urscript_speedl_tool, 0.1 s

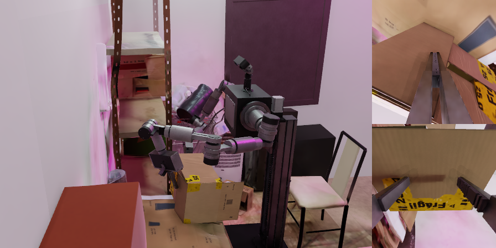R 16 851 1643, 4 -1 -100, 9 -100 1, 70. L -46 796 1366, 33 95 -2, -67 24 70, 0. Camera 1033, 0 34 94, 100 0 0

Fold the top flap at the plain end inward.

speedl(in_tool([0.000, 0.000, 0.000, 0.00, 0.00, 0.00]), a=5) # right
rq_move(59) # right
speedl(in_tool([-0.016, -0.010, 0.013, 0.03, -0.06, 0.01]), a=5) # left
rq_move(255) # left
